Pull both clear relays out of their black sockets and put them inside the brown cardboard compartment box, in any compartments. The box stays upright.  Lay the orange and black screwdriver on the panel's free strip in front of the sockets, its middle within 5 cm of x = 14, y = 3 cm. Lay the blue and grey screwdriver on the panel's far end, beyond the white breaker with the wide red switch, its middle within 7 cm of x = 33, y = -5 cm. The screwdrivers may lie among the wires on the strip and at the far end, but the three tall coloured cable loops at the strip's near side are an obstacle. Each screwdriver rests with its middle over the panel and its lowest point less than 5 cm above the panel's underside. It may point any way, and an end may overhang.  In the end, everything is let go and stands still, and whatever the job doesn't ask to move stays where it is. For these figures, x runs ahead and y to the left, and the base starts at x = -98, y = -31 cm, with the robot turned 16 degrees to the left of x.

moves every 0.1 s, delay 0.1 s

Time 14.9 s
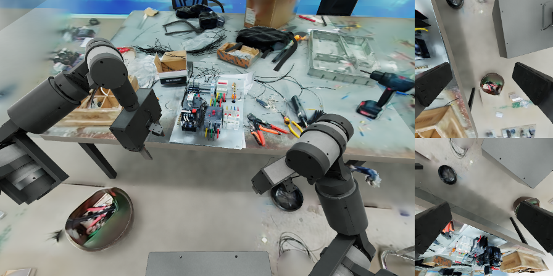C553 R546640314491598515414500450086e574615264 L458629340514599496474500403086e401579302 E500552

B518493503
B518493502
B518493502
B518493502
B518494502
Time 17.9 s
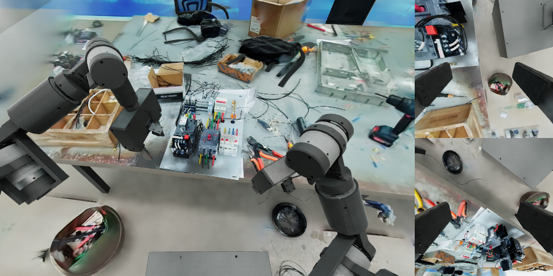C553 R546640314491598515414500450086e574615264 L458629340514599496474500403086e401579302 E500552

B518493502
B518493502
B518493502
B518494503
B518494503
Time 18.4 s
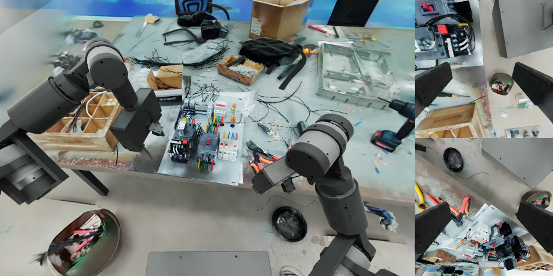C553 R546640314491598515414500450086e574615264 L458629340514599496474500403086e401579302 E500552

B519494502
B519493502
B519493502
B518493502
B518493502
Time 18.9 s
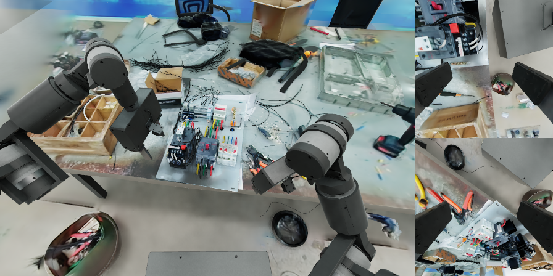C553 R546640314491598515414500450086e574615264 L458629340514599496474500403086e401579302 E500552

B518493503
B518493503
B518493503
B518493502
B518494502
